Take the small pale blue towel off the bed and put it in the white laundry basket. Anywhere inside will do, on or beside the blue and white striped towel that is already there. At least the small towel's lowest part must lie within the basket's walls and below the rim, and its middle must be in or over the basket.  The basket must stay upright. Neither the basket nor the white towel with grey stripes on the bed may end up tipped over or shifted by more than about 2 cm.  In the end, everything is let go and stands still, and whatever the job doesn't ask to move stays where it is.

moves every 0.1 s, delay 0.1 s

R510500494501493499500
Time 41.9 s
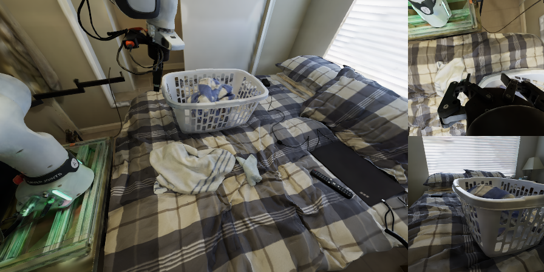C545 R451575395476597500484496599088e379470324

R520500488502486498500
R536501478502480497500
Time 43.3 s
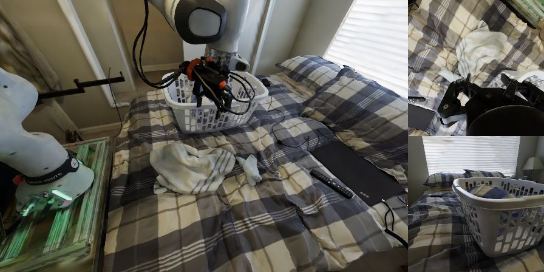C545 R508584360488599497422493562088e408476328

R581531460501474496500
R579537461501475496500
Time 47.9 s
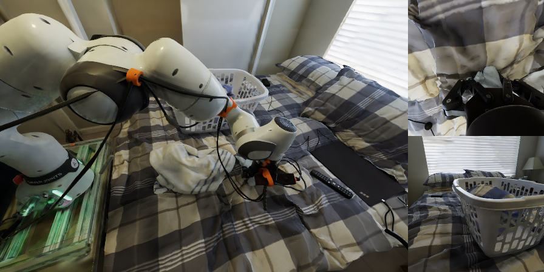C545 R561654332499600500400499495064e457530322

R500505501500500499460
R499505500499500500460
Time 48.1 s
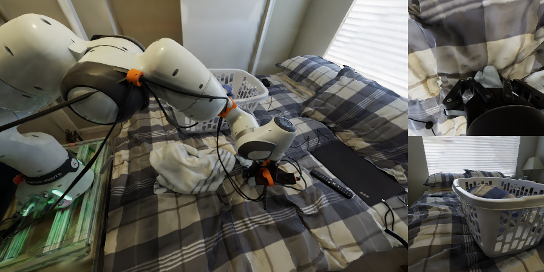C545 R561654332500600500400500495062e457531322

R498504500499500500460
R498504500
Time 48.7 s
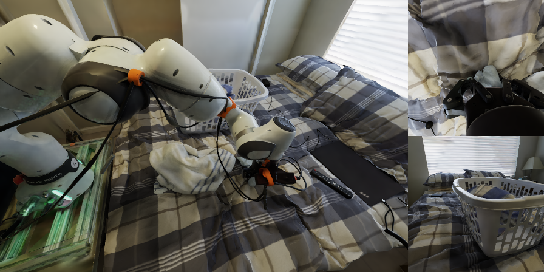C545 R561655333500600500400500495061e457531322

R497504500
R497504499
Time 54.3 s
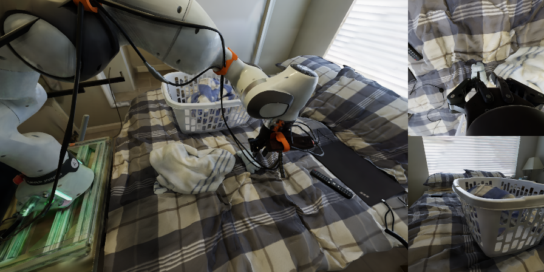C545 R561621344499600502401499486043e450512324

R512518513497489498540
R510509505497491498531
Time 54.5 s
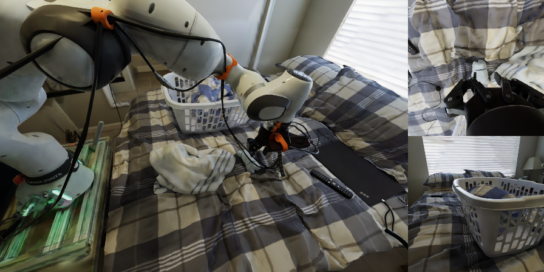C545 R562625348499600502402499481061e452516326

R507504501497494499522
R505500499497497499513
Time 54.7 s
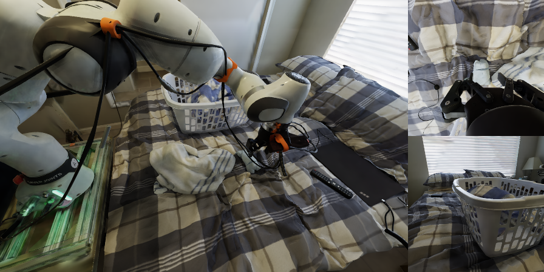C545 R563627349499600502403500477083e453518326

R503499499497498499505
R501499499497498500500
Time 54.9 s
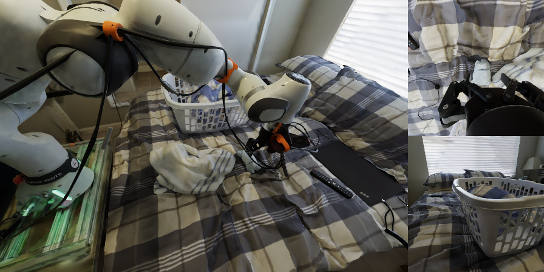C545 R564627349500600502403500477087e453519326

R500499499497498500500
R500500499497498500500
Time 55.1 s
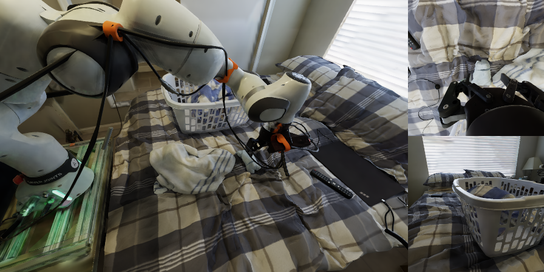C545 R564626349500600502403500476087e453519326

hold
hold
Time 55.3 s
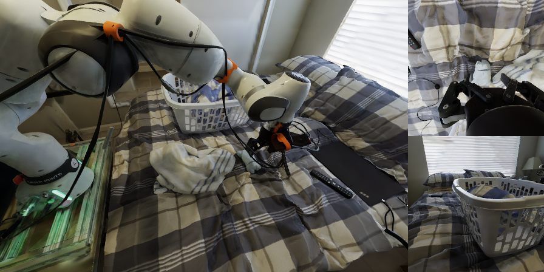C545 R564626349500600500403501475087e453519326

hold
R498499498
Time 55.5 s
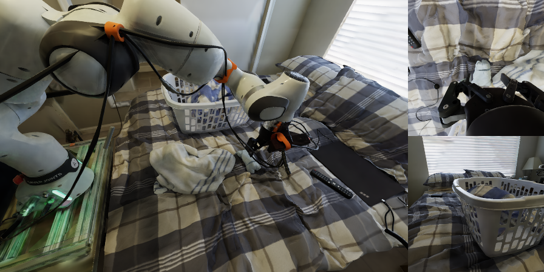C545 R564627349500600500403500474087e453519327

R499499498
R499499498
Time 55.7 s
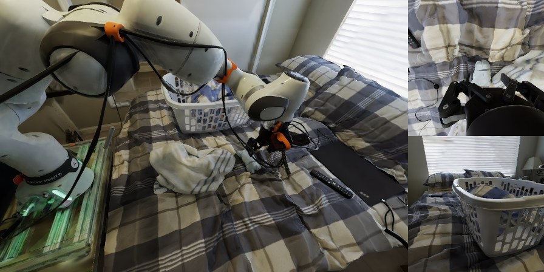C545 R564627349500600500403500474087e453519327

hold
hold
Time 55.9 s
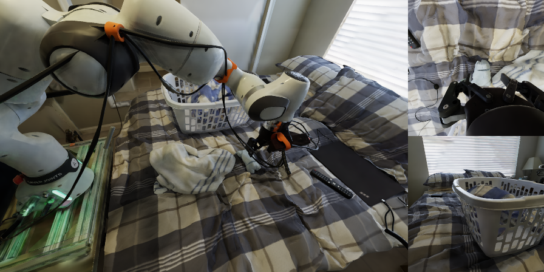C545 R564627349500600500403500474087e453519327

hold
hold
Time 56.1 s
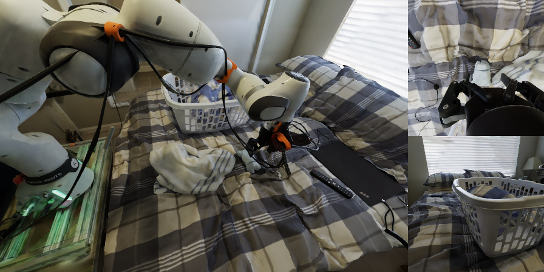C545 R564627348500600499403500474087e453519327

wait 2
R499508501500502499500
R499517501501504499500
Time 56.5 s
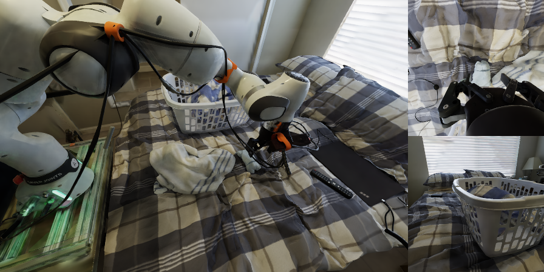C545 R564627348500600499403500474087e453519327

R500531501501505498500
R501542501501505497500
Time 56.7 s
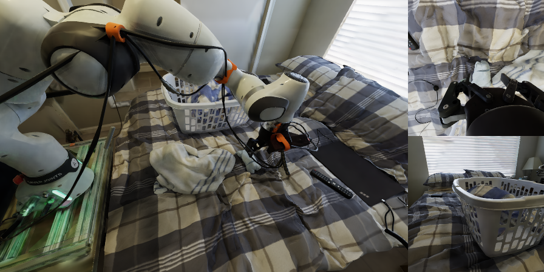C545 R564628348500600499403499476087e453520327

R502552502501505496500
R502557502501506496500
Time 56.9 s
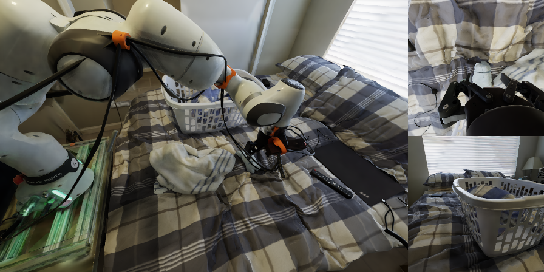C545 R563634348500600499402500478087e454522327

R502554502501504497500
R503548502501503497500
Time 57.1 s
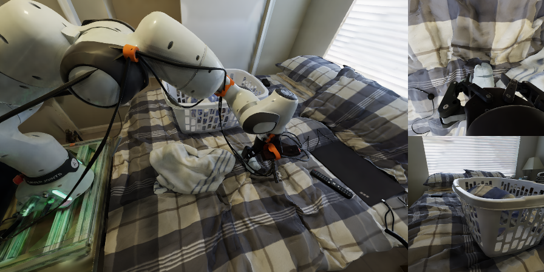C545 R563644349501600499402500481087e456527328

R505538502501501497500
R508530502501501497500
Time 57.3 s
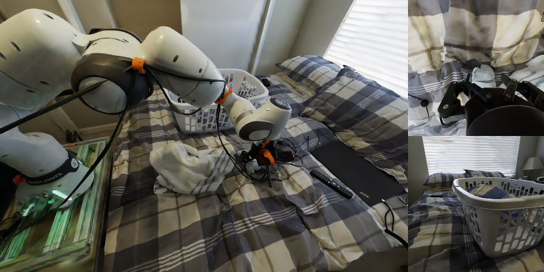C545 R562649349501600499402500482087e456530328

R509521502501501497500
R509514501501501497500
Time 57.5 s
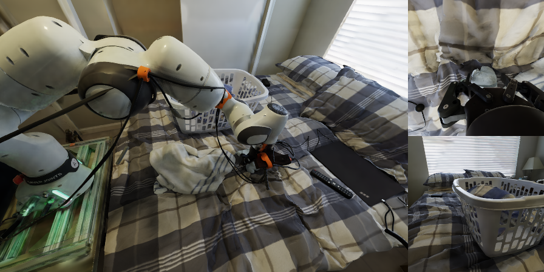C545 R562654349500600499402500482087e457533328

R509508501501501497500
R508505501501501497500
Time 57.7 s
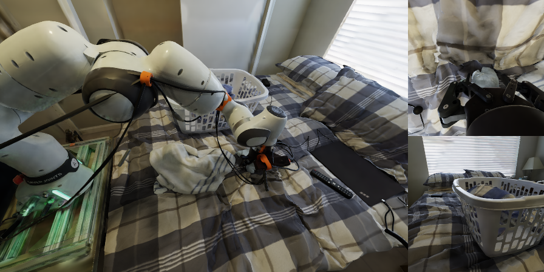C545 R562656349501600500402500482087e458534328

R507503501501501497500
R506503501
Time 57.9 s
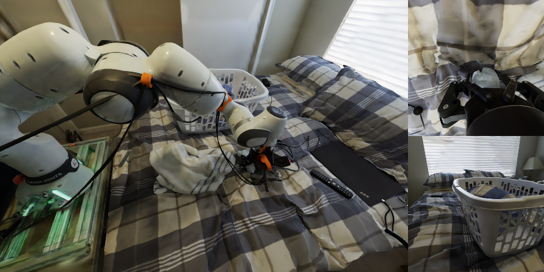C545 R562656349501600500402501482087e458535328

R506503501
R506503501
